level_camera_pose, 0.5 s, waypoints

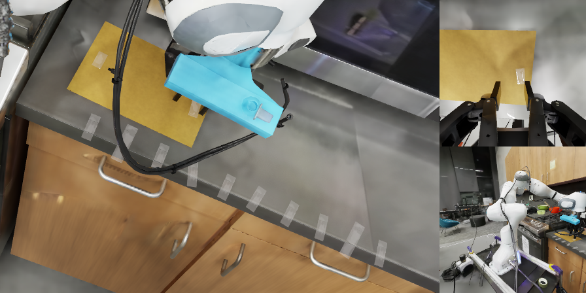R 217 822 478, -8 100 3, 94 9 -33, 36. Camera 1008, 27 86 43, 95 -30 0
R554705370492600503594509467036

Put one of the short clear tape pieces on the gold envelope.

R526704357500600499596500472031
